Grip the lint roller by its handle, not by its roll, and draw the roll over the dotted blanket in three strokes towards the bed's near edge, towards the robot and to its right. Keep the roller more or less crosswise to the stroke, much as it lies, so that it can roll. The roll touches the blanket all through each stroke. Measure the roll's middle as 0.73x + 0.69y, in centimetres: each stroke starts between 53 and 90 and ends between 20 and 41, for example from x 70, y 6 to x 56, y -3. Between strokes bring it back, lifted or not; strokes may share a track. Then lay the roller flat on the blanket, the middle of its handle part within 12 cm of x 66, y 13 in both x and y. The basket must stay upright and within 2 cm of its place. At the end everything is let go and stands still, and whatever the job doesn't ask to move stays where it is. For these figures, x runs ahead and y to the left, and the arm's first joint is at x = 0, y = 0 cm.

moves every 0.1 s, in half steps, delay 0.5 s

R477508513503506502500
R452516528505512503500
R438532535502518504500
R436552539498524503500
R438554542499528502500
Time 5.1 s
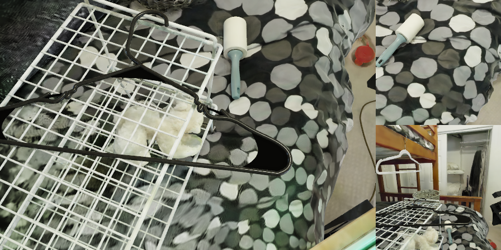C566 R596639337466571562589501546073

R460544531497524501500
R462544532497524501500
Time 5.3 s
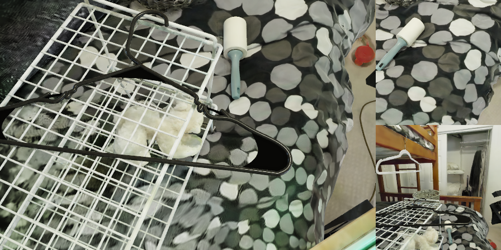C566 R593637339465567565589502546073

R453540538502526501500
R437544544503526502500
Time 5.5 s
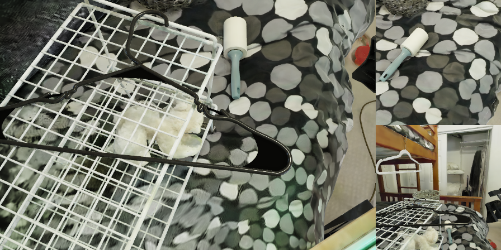C566 R587638342465564568590502544073

R456546530500522500500
R460548531500524500494
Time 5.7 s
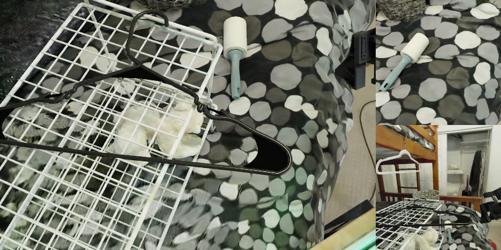C566 R581641345467563570591503540073

R453546538503524502494
R437550544504526505500
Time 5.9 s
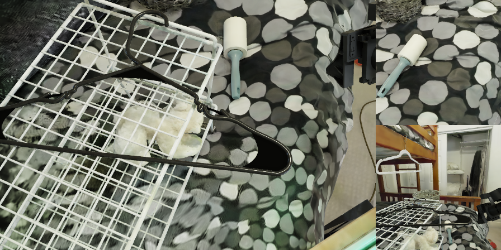C566 R579642347469563571593504537073

R457550529500520500500
R458552530500522500500
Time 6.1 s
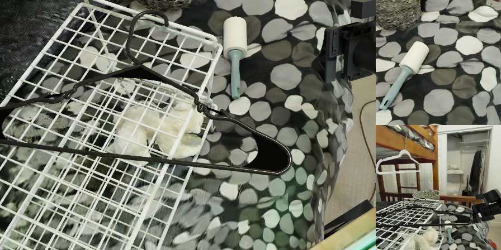C566 R573643350471560574594504533073

R451548537503524502500
R438552542505526503500
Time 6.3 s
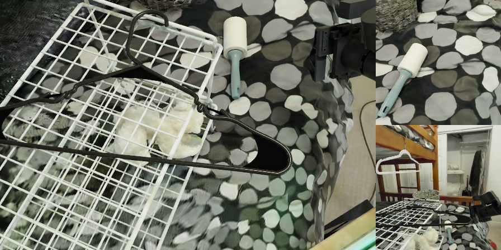C566 R568646353475559577596505528067

R456554526500520500500
R458558527502520501500
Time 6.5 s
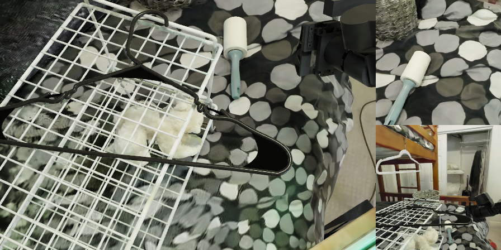C566 R563648357477557579597507524067

R453554534503522502500
R448554535503522502500
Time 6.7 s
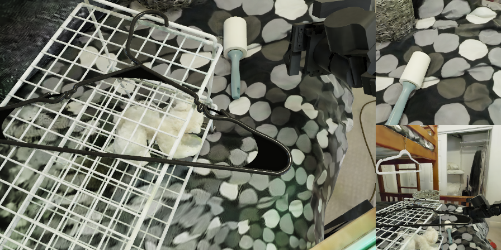C566 R559650359480556581598507519067

R456560526502520501500
R476550515501514498500
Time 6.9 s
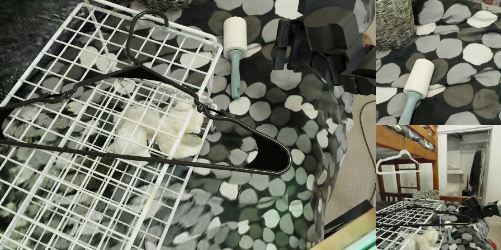C566 R554653362483554583598509515067

R482546512499514497500
R481542514501512498500
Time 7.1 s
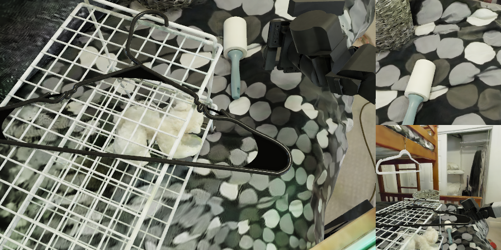C566 R550655365485552584599510511067

R478544512499512497500
R481552507498510496500
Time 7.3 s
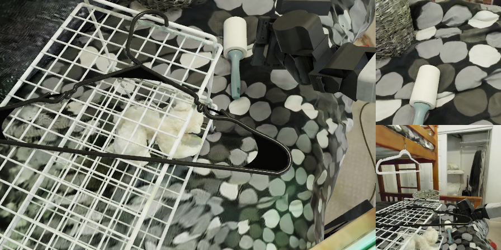C566 R545657368488550586599511507067

R484554506496508495500
R488552504496508495500
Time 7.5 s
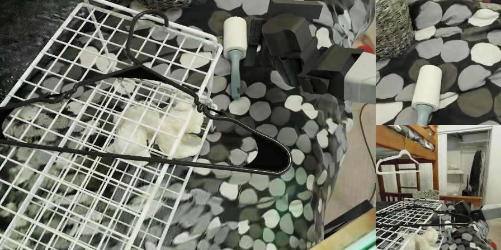C566 R543658369490550586599512504067

R488550504496508495500
R487550501496506495500
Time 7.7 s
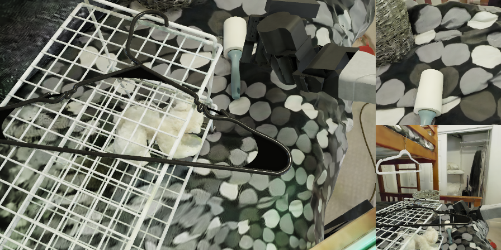C566 R541658371492548587599513502067

R488550499496506495500
R494550498496504492500
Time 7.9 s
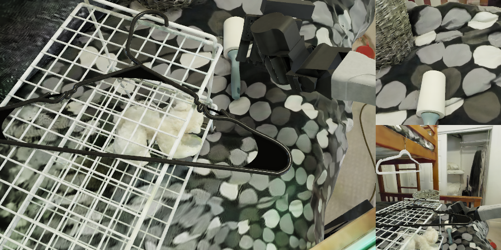C566 R540659372493547588599514501067

R498548496496504492500
R501546496496504492500
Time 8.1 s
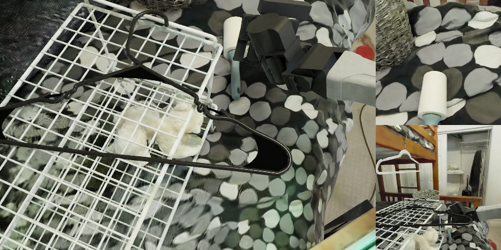C566 R538659373494547588599515499067

R499544494494502494500
R499544494494502494500
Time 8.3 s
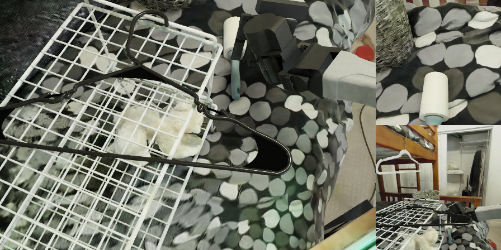C566 R537660374495546589599515498067

R499546494494502494500
R499540494494502494500
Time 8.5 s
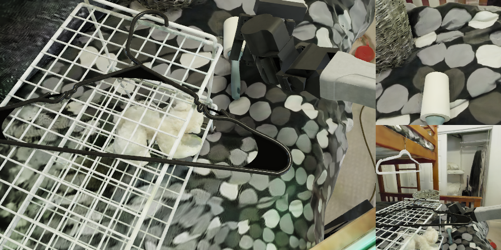C566 R537660374495546589599515498067

R501526496496500495500
R501510498
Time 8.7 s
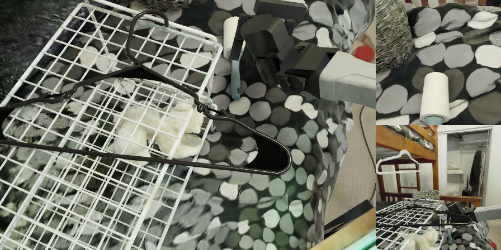C566 R537660374496546589599515497067

hold
hold
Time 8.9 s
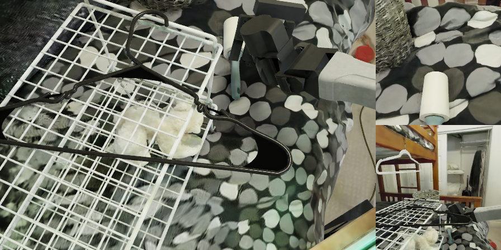C566 R537662374496546589599515497067

hold
hold
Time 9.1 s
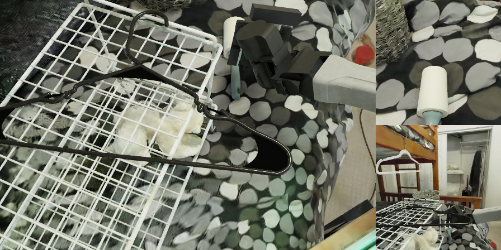C566 R537665373497548588599513496067

R487522505
R472548510500502500500
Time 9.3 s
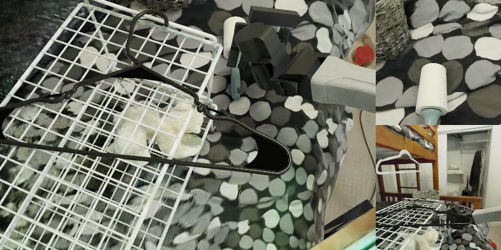C566 R537666373497548588599512496067

R466562511
R471582507
R479584510500502500500
R485568512
R493560510
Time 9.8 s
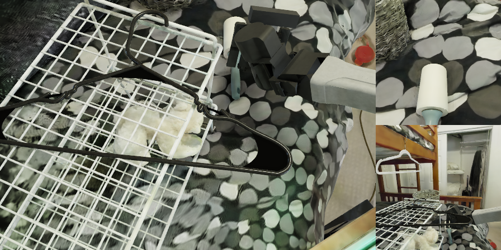C566 R536667374497548588599513496067

R496552509
R498532506500502500460
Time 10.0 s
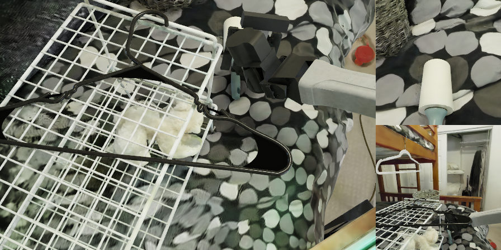C566 R533673374498548588599512496067

R503522502498502499460
R503514502498502499460
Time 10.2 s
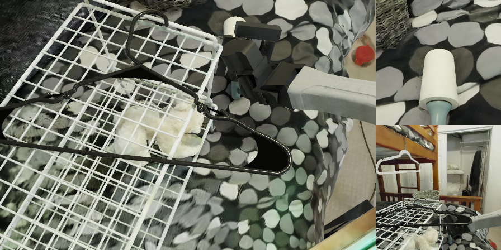C566 R532680375498548588599512496067

R503508502500502500468
R503510502498502499479
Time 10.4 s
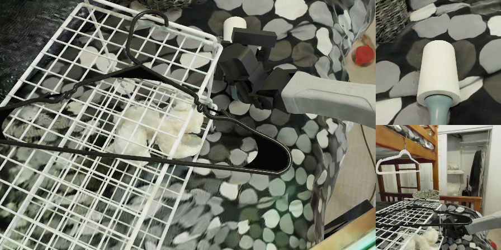C566 R531685376498548588599512495067

R503510502498500499480
R503508502500500500480
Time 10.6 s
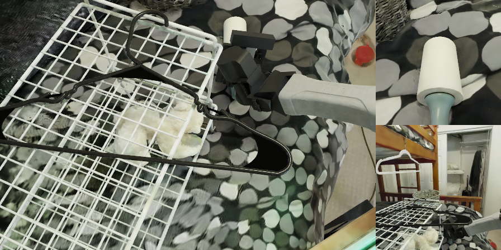C566 R530687376498548588599512495042

R503508502500500500480
R496478499501500510490
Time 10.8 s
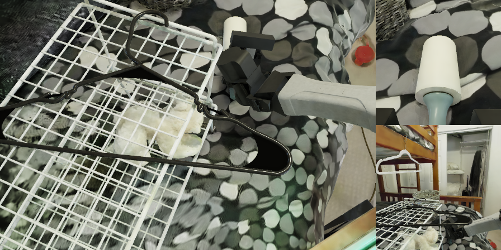C566 R530687376499548588599512495021

R488446497501500520490
R488414497498500528490
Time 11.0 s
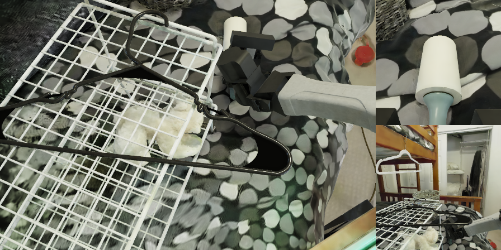C566 R530687376499548588599512495020

R489384498497498534490
R490372522494496537490
R491364552495498540490
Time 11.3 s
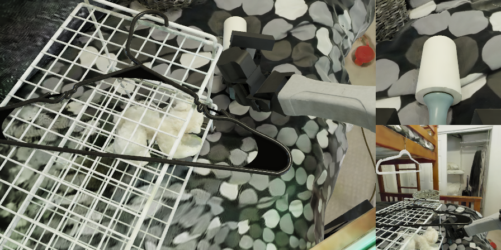C566 R530687376499547588599513495020

R495376564500500539490
R496396560505502532490
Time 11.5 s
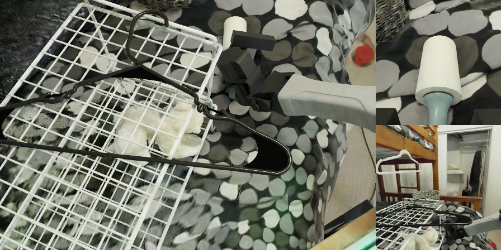C566 R530687376499548588599515493020

R495428535503498524490
R490444522502496518490
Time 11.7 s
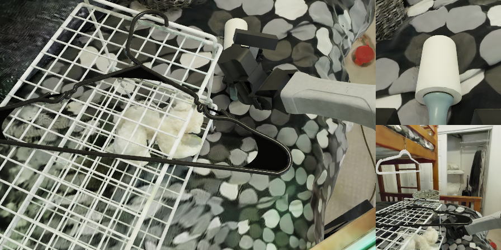C566 R530686374497552585598517493020

R488456518502496516490
R491460520501498513490
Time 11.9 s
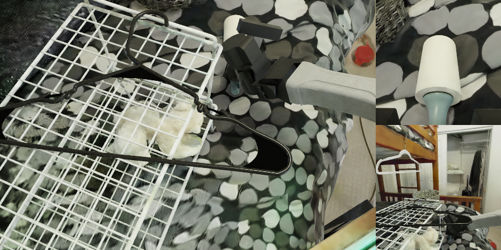C566 R530681378494555583597523492020

R497466527501500513490
R503476524501500510490
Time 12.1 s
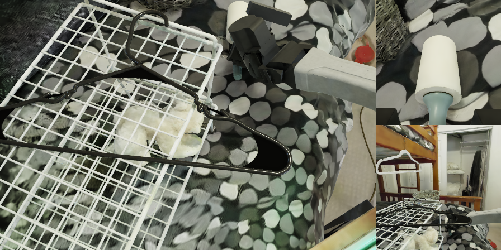C566 R531677383493554584595528490020

R503482517500500507490
R502480511
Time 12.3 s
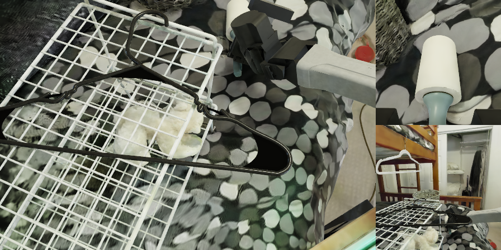C566 R531675384490554583594532491020

R496476509503498507490
R496472509503498507490
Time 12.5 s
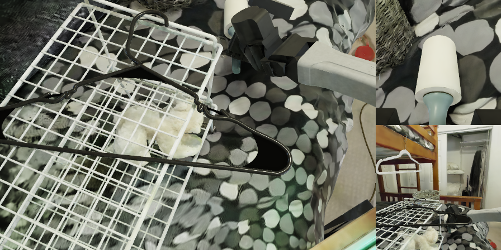C566 R530673385488554583594534491020

R496472509503498507490
R499472509504500505490
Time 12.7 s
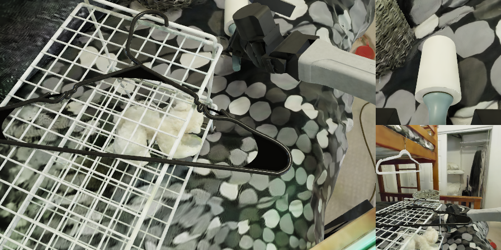C566 R530673386488554583593535491020

R501480506
R502486504
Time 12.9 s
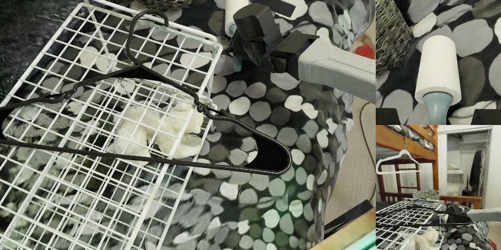C566 R531674386488555583593534490020

R501486503
R499486502
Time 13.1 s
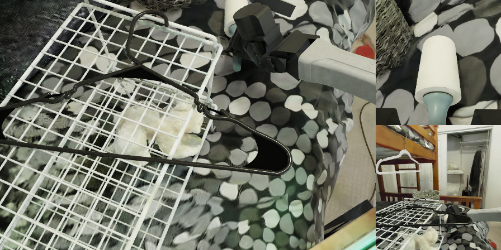C566 R530673386487555583593535491020

R500488500
R500490500
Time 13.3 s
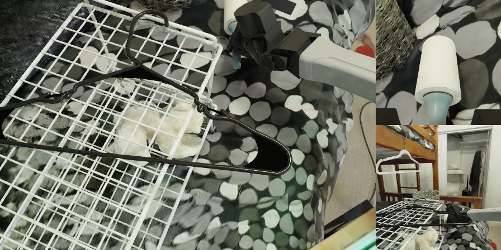C566 R530672387487555583593536491020

R500490500
R500490500
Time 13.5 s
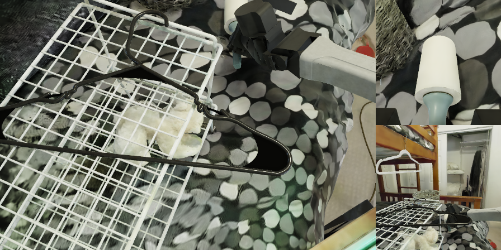C566 R530672387487555583593536491020

R500490500
R500492500
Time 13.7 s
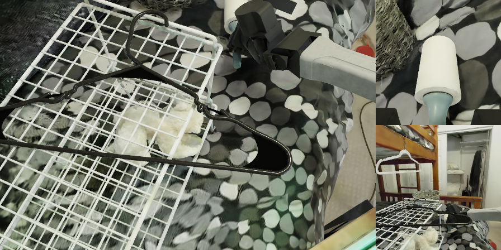C566 R530672387487554583593537491020

R500492500
R500492500
R500492500
R500492500
R500492500
R500492500
R498506499492496502490
R497520498483490503490
R493528500477486506490
R491544499472484505490
R511554495473486504490
R531572490476488500490
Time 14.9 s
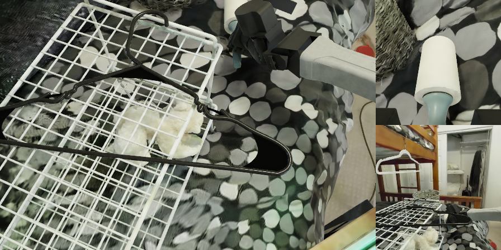C566 R530672387487555583593536491020

R560580482477492494490
R582568475480492494490
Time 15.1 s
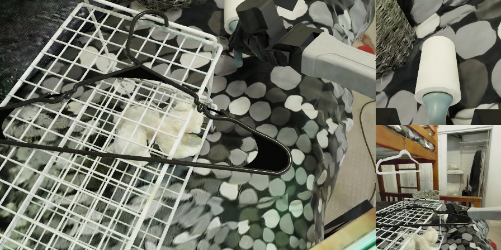C566 R530670387485557580593536492020

R577530479488494497490
R589518483492496494490
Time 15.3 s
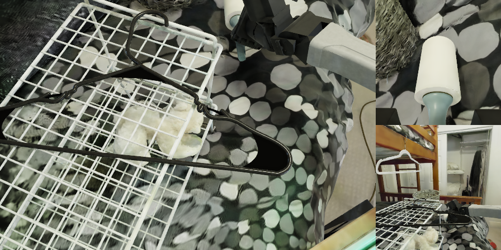C566 R531667388481560578592539493020

R594522486492496494490
R588528480492494494490
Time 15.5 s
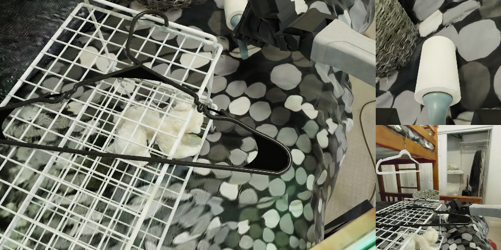C566 R533670388479563575591540493020

R585528478492492494490
R587530474492490494490
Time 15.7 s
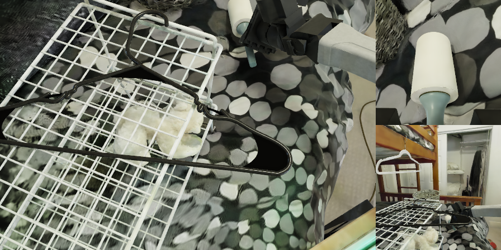C566 R538673387477566572591540492020

R583530474492490494490
R586532473492490494490
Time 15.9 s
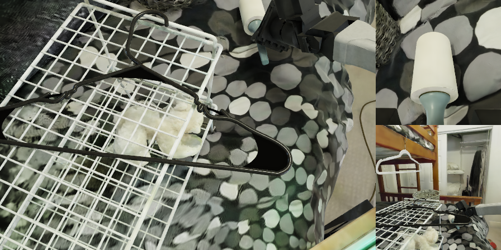C566 R546672388478566572591540491019

R587532474492490494490
R584530472492490494490
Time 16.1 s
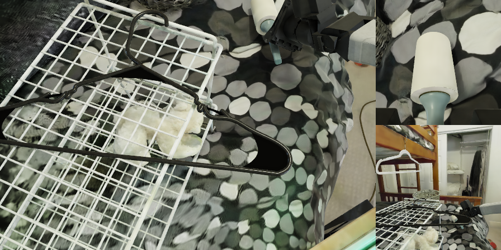C566 R553672388479566572591540490019

R583528474492490494490
R581528473492490497490
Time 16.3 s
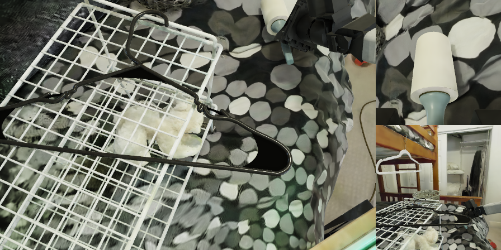C566 R560672387478566572591541490019

R569530472492490497490
R561534471492490497490
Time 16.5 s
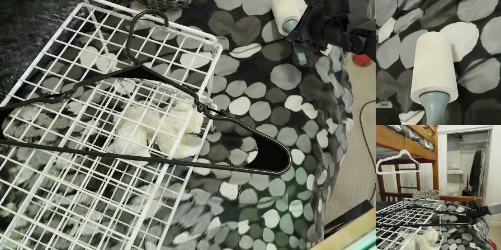C566 R568672387479566572591540490019

R551534471492488497490
R507524483497488498490
